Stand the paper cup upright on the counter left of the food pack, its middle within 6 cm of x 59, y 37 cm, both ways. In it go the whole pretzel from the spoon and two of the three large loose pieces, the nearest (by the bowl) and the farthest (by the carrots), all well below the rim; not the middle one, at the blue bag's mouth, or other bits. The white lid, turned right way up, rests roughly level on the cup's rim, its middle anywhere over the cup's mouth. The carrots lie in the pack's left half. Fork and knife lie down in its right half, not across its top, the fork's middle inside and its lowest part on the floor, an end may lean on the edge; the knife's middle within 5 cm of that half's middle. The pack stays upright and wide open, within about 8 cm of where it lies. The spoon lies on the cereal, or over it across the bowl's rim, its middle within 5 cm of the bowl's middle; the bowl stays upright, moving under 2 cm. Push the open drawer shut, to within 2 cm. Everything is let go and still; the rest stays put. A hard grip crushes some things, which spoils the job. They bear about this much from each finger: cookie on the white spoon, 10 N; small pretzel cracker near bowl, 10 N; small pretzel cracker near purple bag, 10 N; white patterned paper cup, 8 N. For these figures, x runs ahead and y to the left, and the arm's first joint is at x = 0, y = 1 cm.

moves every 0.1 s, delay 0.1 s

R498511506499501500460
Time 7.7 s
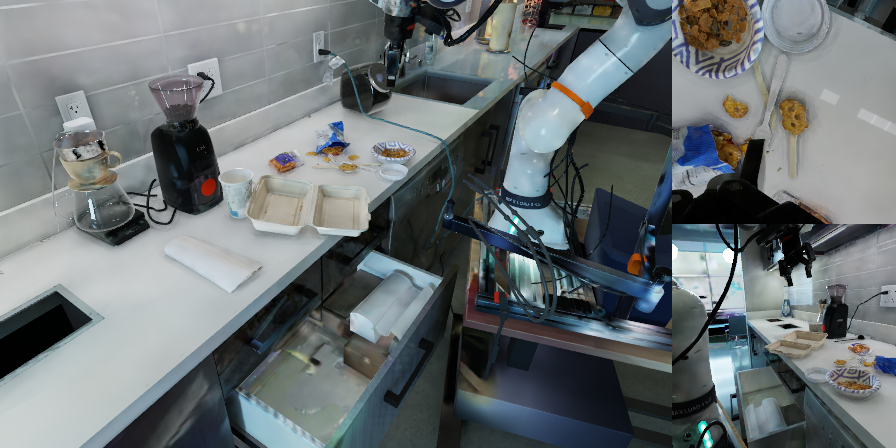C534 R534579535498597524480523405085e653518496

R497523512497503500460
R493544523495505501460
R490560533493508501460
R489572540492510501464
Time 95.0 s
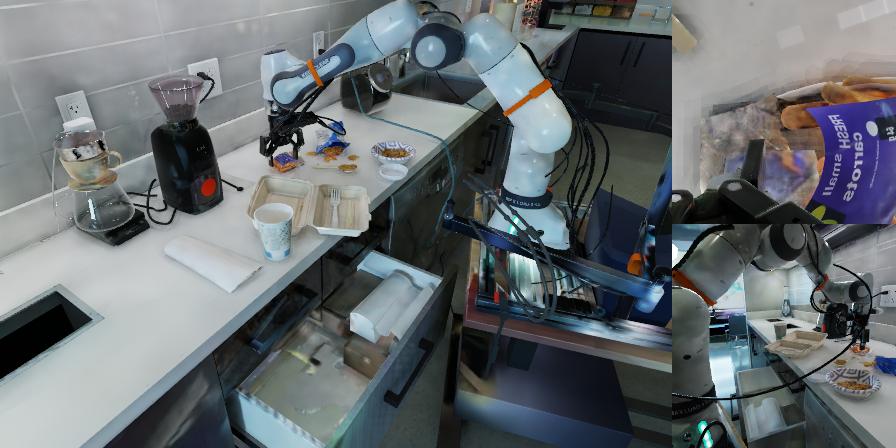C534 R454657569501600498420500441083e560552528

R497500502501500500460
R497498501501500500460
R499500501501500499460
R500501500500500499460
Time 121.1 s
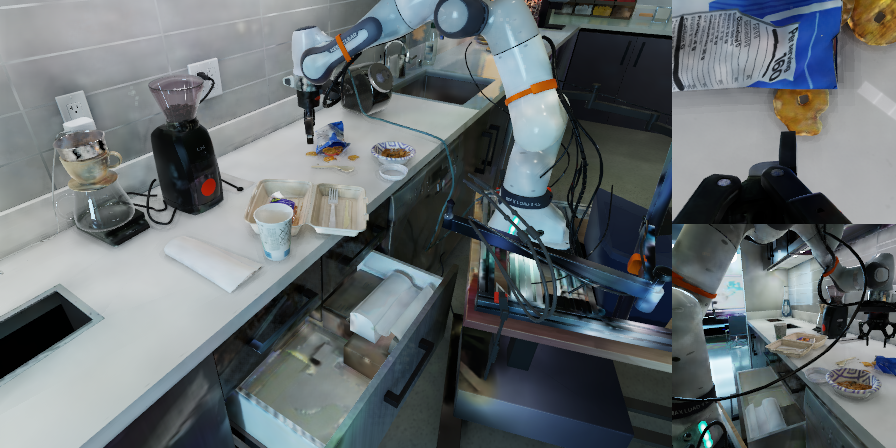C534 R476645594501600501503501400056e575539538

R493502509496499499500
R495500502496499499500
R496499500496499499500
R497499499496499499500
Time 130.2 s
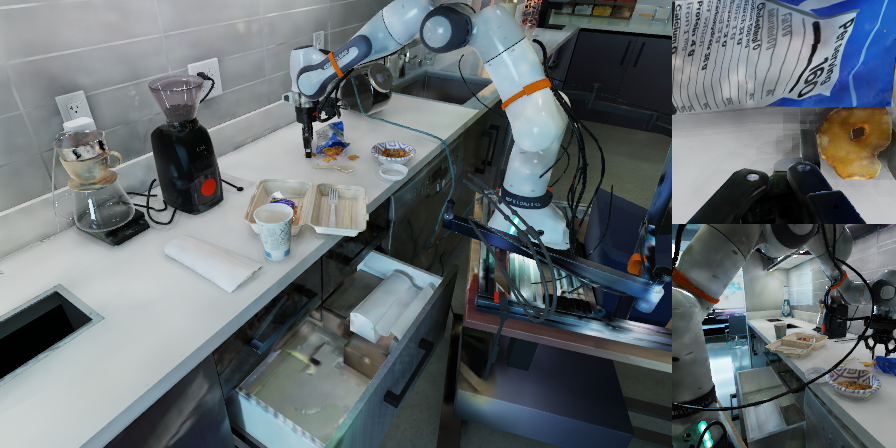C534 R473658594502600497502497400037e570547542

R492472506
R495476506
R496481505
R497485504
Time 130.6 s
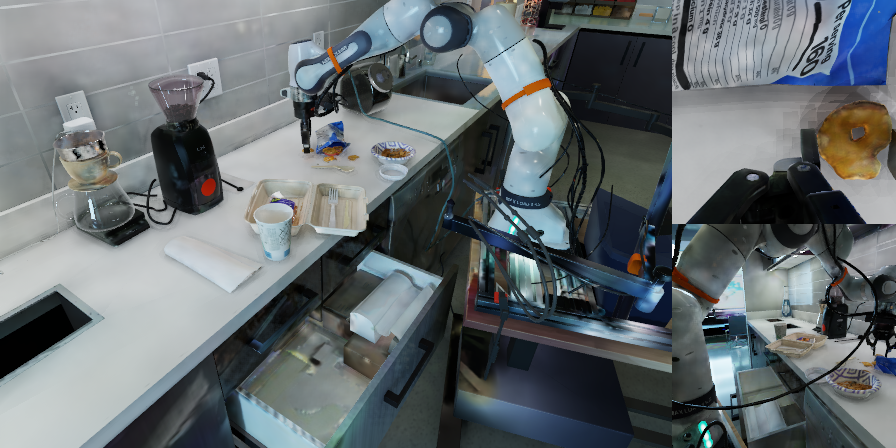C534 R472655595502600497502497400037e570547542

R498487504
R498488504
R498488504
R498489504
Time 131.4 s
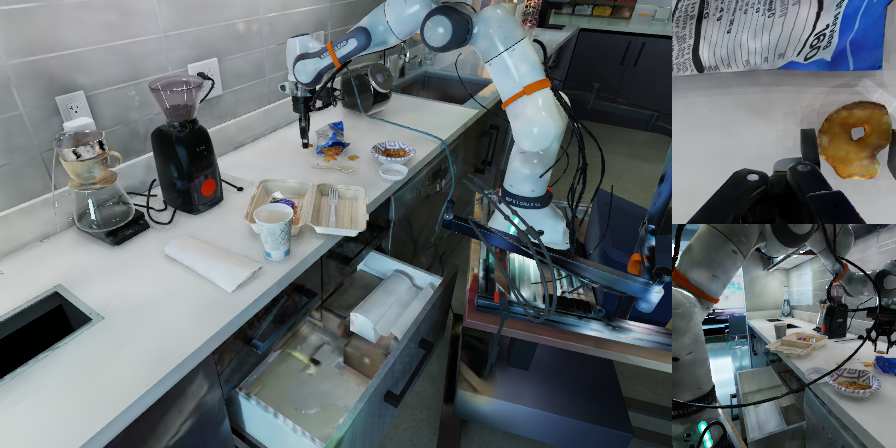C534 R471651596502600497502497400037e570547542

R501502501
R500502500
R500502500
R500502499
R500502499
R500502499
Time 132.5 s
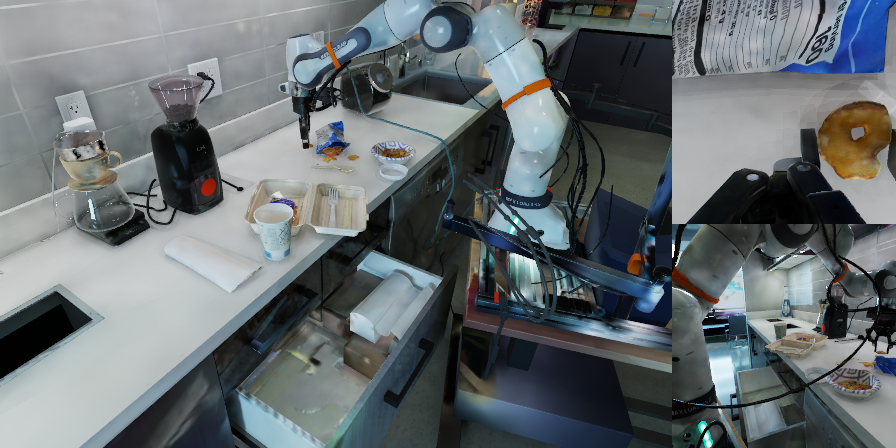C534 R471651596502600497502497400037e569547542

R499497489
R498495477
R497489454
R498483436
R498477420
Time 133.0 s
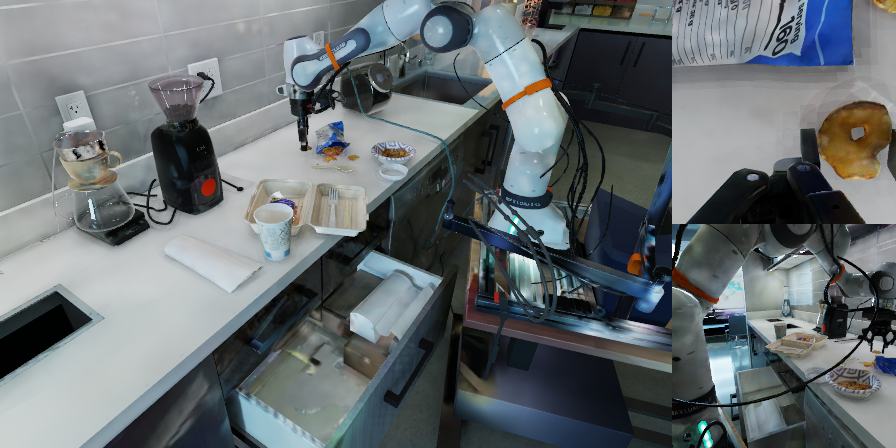C534 R470651589503600497502497400037e569546539

R500473413
R502472411
R504473412
R505474414502500502500
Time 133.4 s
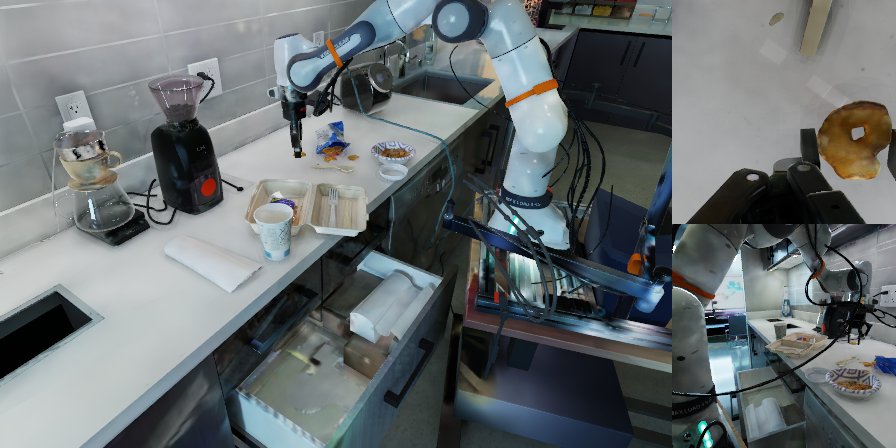C534 R467645563504600496502496400037e571538530

R504475416502500502500
R503476417502500502500
R503476418502500502500
R502477418502500502500
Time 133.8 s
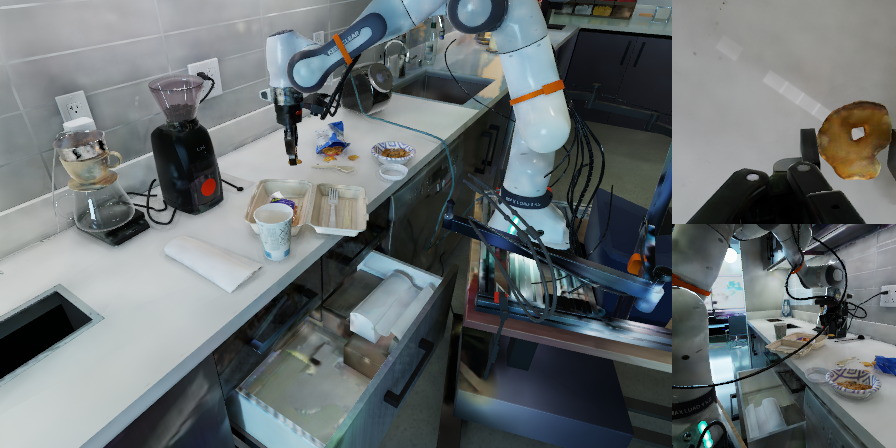C534 R466638536504600496502496400037e575532521

R502477418
R502476419
R503476419
R503476420
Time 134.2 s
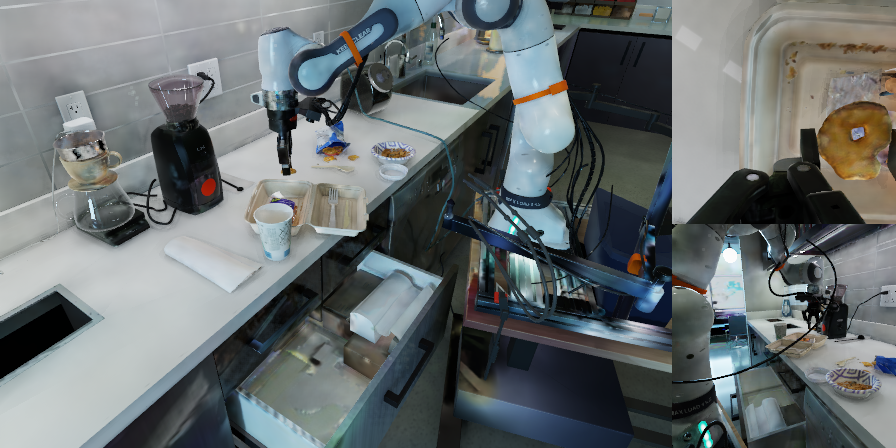C534 R464632505502600497502496400037e577529512

R501475420
R498474420
R496473420
R494476426
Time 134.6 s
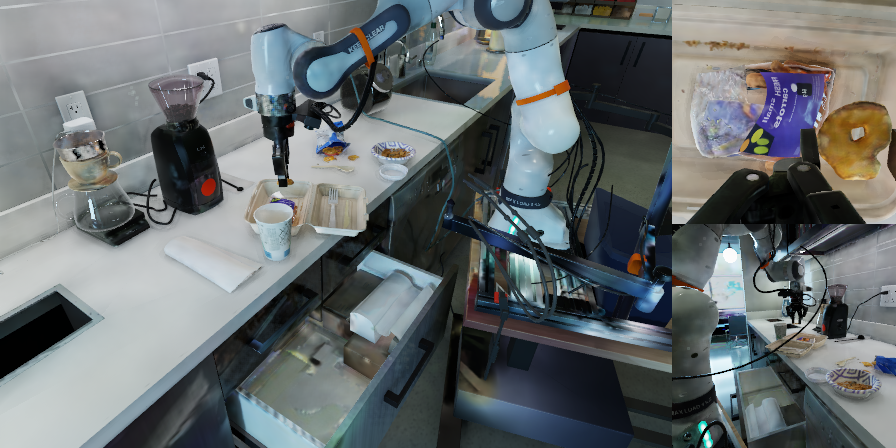C534 R465626482502600497502497400037e578529506

R491480431
R489487443
R488492452
R489500469
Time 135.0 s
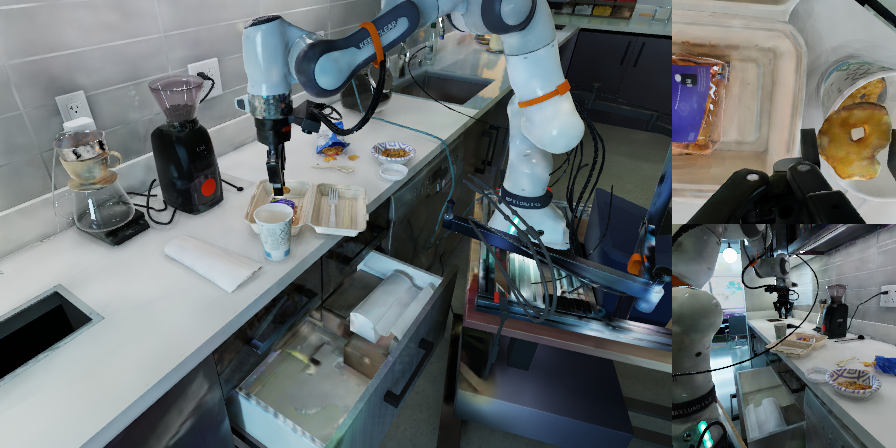C534 R465620461502600498502498400037e576530500

R490506482
R492506493
R493503498
R494499499
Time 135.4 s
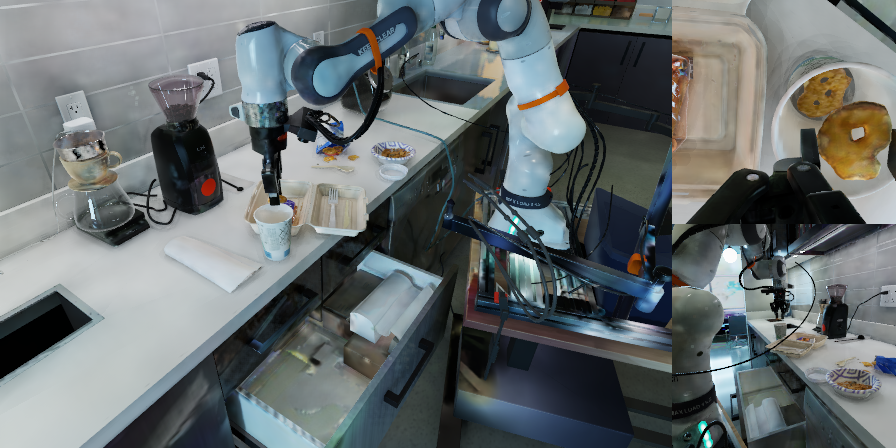C534 R464623455502600498502498400037e573533498

R495496499
R495496499
R496496499
R497497499
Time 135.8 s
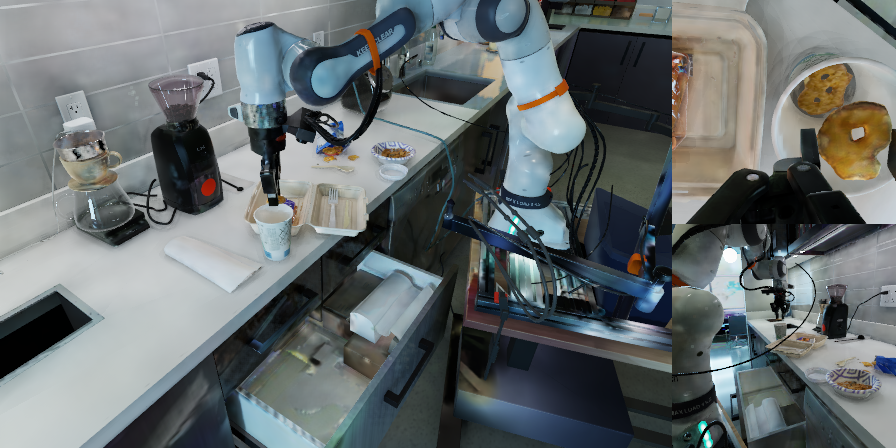C534 R463622455502600498502498400037e573534498

R498499499
hold
hold
hold
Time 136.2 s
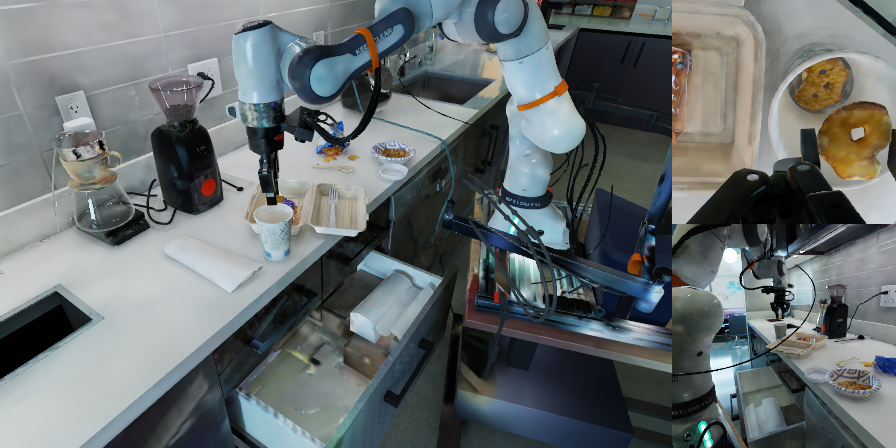C534 R462622454502600498502498400037e572534498

hold
hold
hold
hold
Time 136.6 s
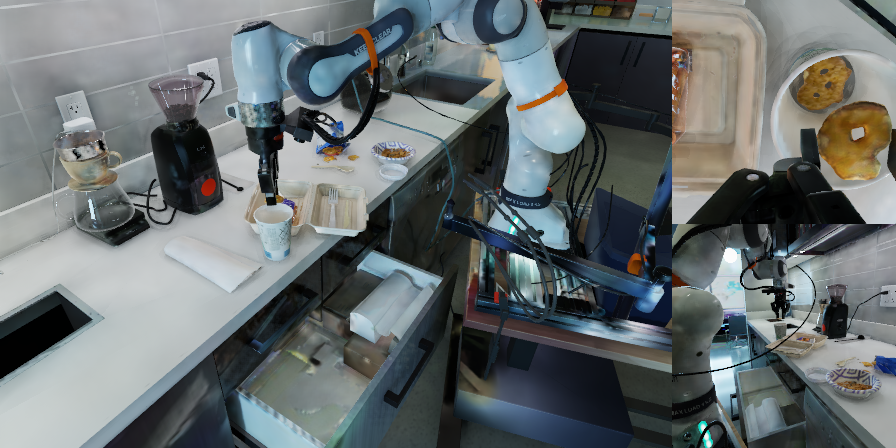C534 R462622455502600498502498400037e571535498

R501508499501500501500
R500517498502500502500
R500522498502500502500
R500526497502500503500
R499526496501500503500
R499524496500500503500
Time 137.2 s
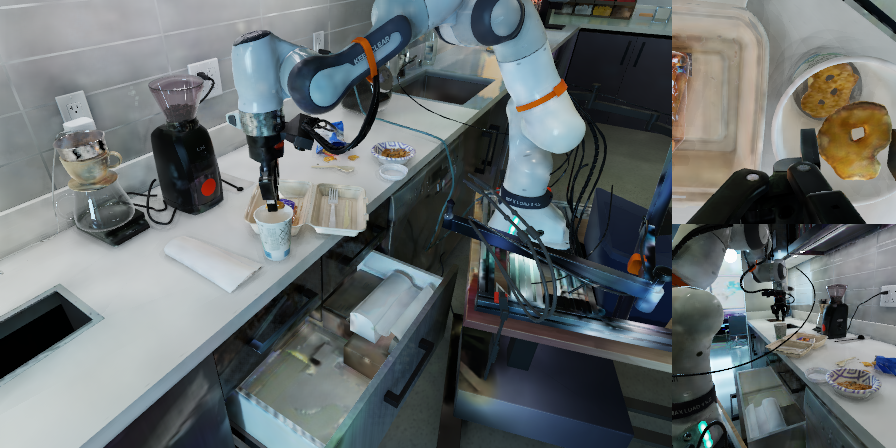C534 R462628455503600500502500400037e570536498

R499522497500500503500
R499522498500500503500
R499519499500500503500
R499518499500500503500
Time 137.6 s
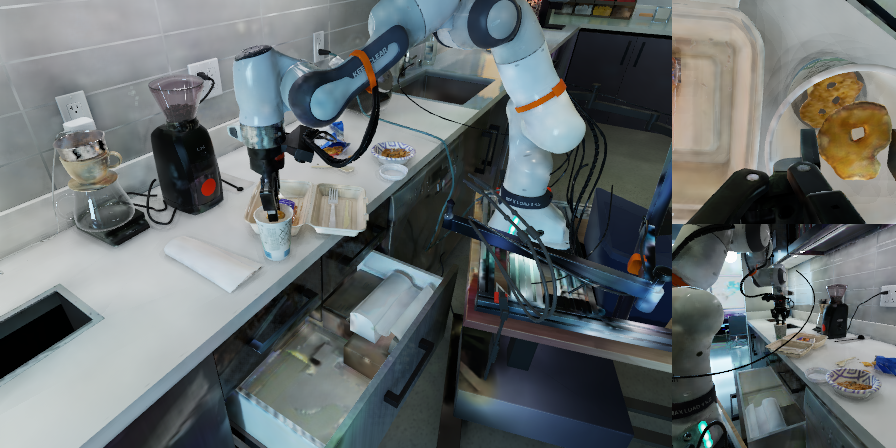C534 R462633454503600500502500400037e569537497

R499512499500500503504
R499508500500501503500
R499505500500501503500
R499503500500501504500
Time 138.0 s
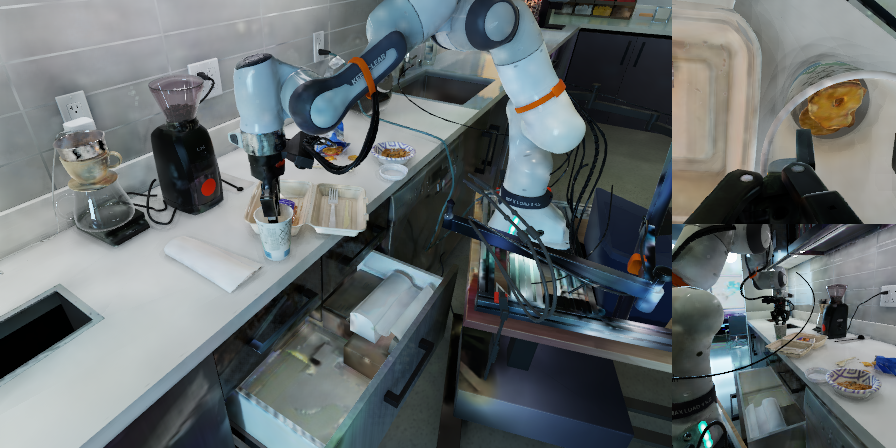C534 R463635454503600500502500400041e568538497

R499503500500500504500
R500503500500500503500
R502503502
R502500502
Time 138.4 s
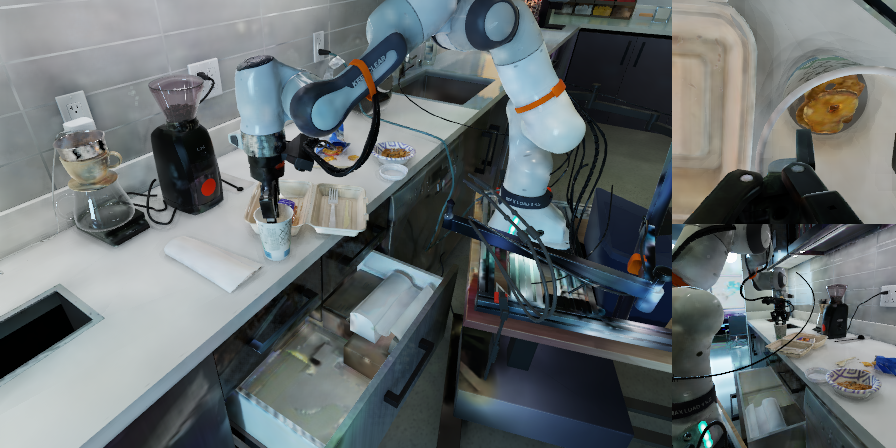C534 R462637453501600499502499400041e568538497

R502498502
R503496501
R502496500
R502498500
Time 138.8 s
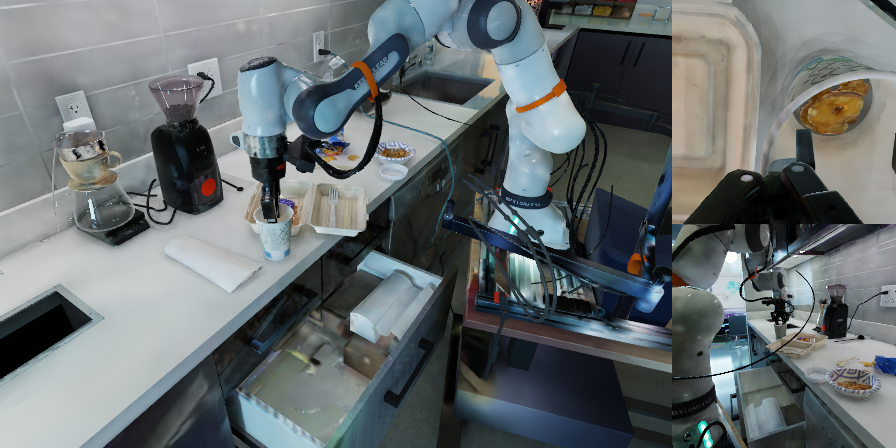C534 R462637454500600500502500400041e569537497

hold
hold
R499502499
R499501499
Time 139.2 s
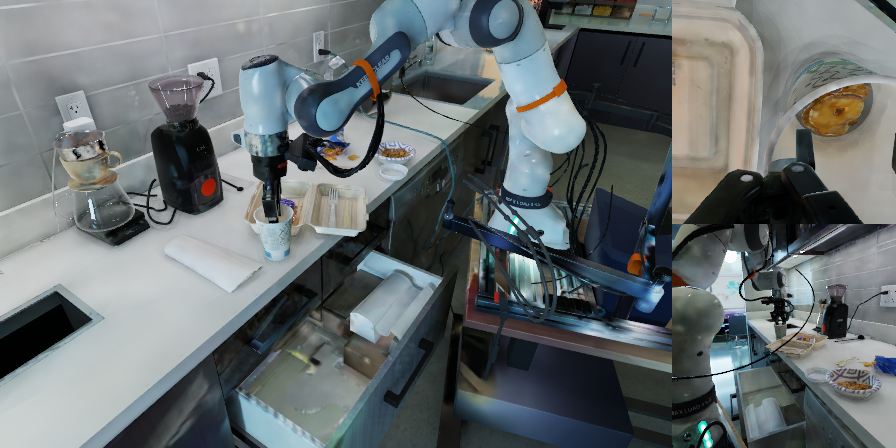C534 R463636454500600500502500400041e570536497

R499501498
R499501498
R499501498
R499501498
R499501498
R499501498
R499501498
R499501498
R499501499
R498501499
R498501499
R498500499
R498500499
R498499499
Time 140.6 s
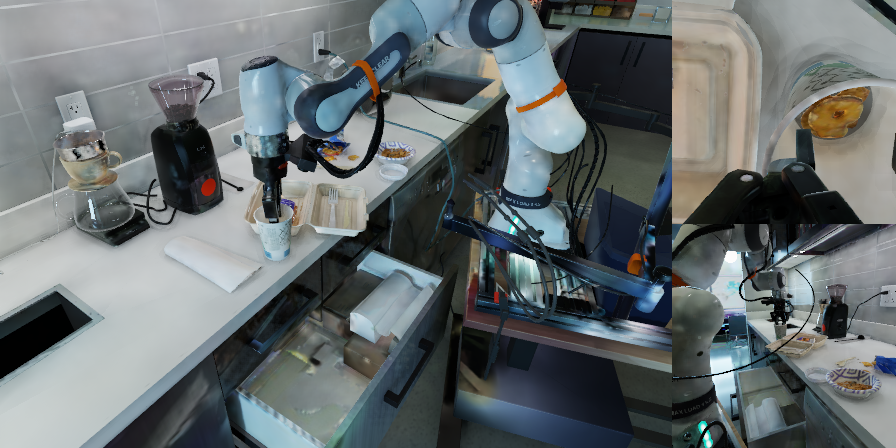C534 R463637454500600500502500400041e570537497

R498499499
hold
hold
hold
hold
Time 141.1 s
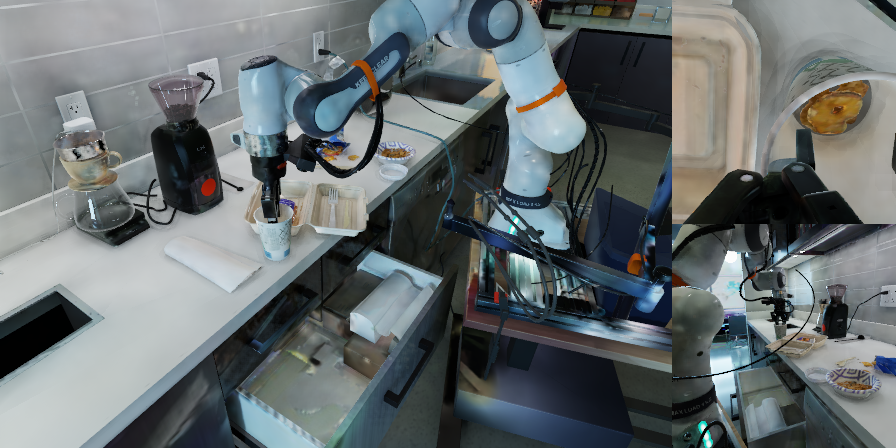C534 R462636454500600500502500400041e569537497

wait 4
R501485501
R501470501
R507456515501501500521
R515447531501503499521
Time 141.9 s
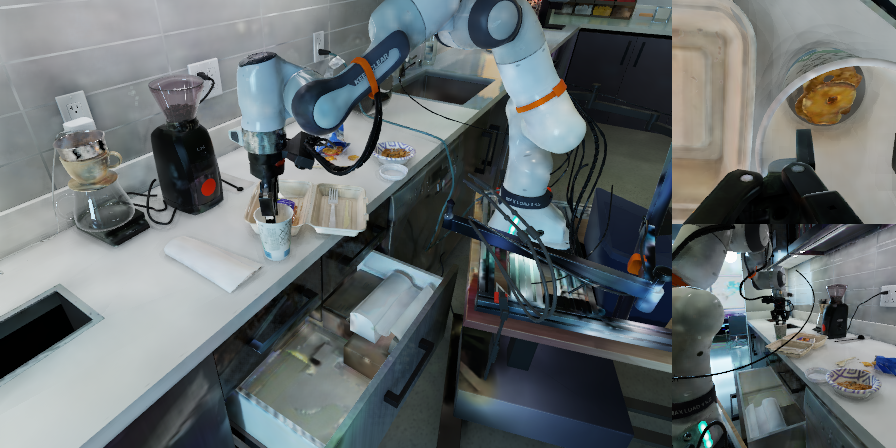C534 R461633453499600499501499400043e570536497

R527461557501506499518
R535478578501508499508
R544498592501509498500
R549510596501509498500
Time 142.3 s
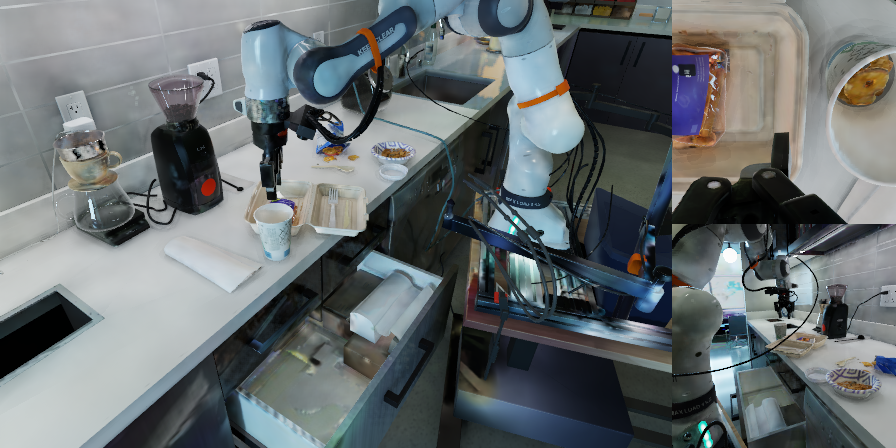C534 R464622470500600499494499400062e577529502

R549514594501509500500
R549514591501509501500
R550513589500509501500
R550511587500510502500
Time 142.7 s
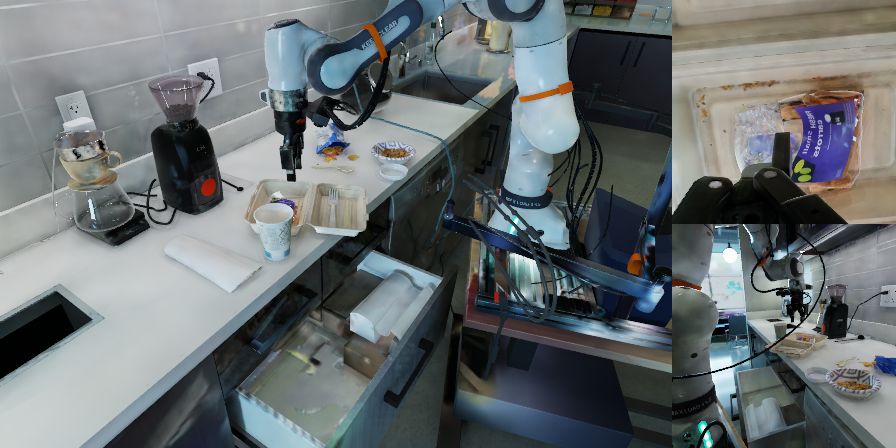C534 R473627494502600500484500401062e585524508

R549511587500510502500
R548511586500509502500
R547511584500509502500
R546511583500509502500
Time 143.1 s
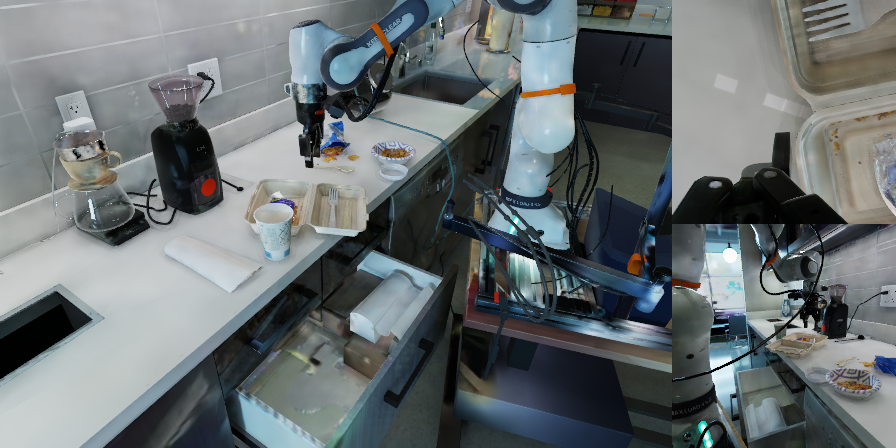C534 R483631521502600500474500404062e593520513

R545511583500509502500
R544511582500509502500
R543511582500509502500
R542511581500509502500
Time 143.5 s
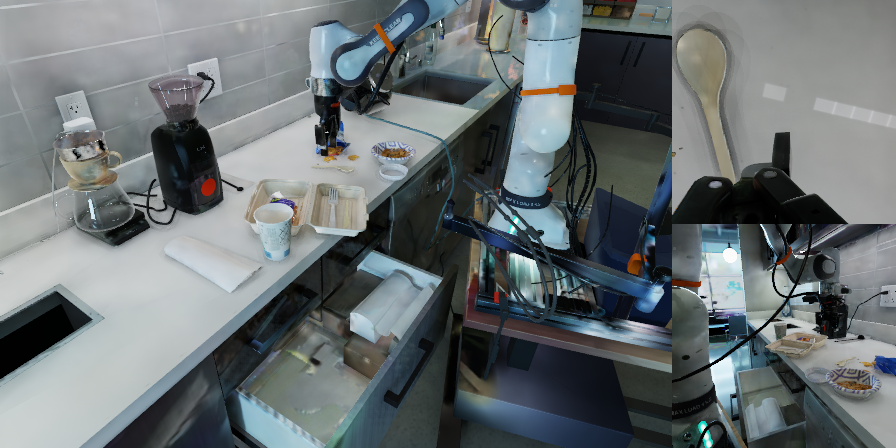C534 R493634548501600500464500407062e597519517

R541511580500509502500
R540512579500509502500
R535517572500509501500
R531522566500509501500
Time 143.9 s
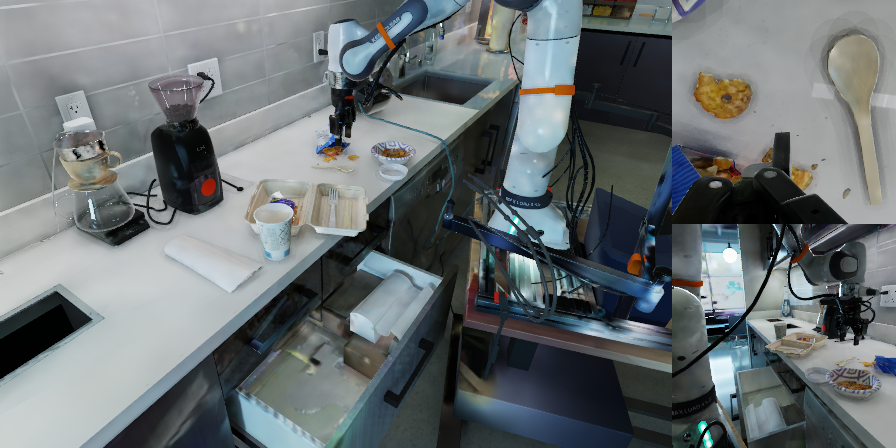C534 R505637573501600500454500411062e598519522

R521533547500506501500
R512541531
R504542515
R501540506
